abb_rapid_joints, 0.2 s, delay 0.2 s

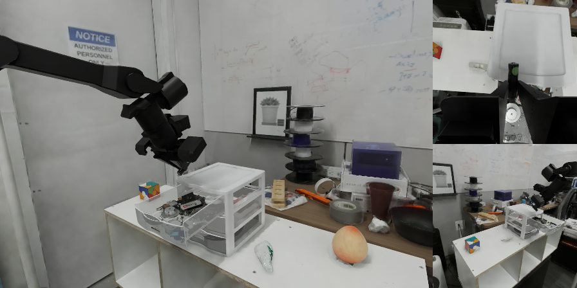R joints -6 120 107 -45 -6 -10, 532 -33 220, 54 6 -84, 11 -99 0, 12. Camera 149 -480 390, 75 64 -19, 64 -77 -4
MoveAbsJ [-5.6,120.3,107.1,-44.6,-6.5,-10.2], vmax, fine, tool0;
g_MoveTo 11.7;

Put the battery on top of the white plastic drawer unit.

MoveAbsJ [-5.1,123.0,111.2,-45.5,-4.8,-7.7], vmax, fine, tool0;
g_MoveTo 7.7;
